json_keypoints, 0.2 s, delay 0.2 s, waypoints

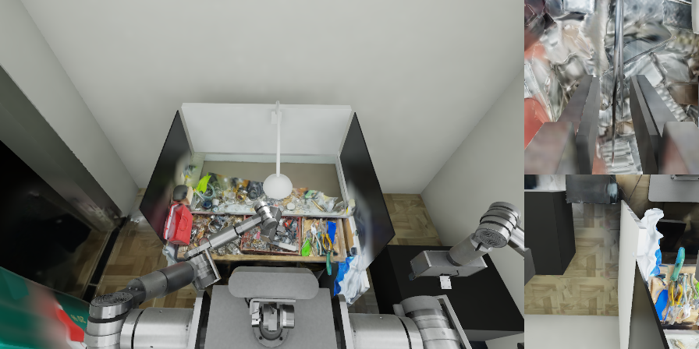R 183 -492 311, 2 0 -100, -1 100 0, 80. L 501 -37 -39, 12 -24 -96, -93 31 -19, 14. Camera -96 13 1143, 63 2 -77, 3 -100 0
{"right": {"points": [181.1, -491.4, 430.9, 184.2, -541.6, 311.0, 182.7, -441.6, 310.8]}, "left": {"points": [486.1, -8.1, 76.6, 484.6, -32.1, -42.2, 516.6, -42.6, -35.5]}}

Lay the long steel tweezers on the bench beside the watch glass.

{"right": {"points": [179.8, -491.5, 428.8, 182.9, -541.9, 309.0, 181.4, -441.9, 308.6]}, "left": {"points": [485.0, -9.4, 67.9, 484.5, -33.0, -50.8, 515.0, -43.1, -44.5]}}
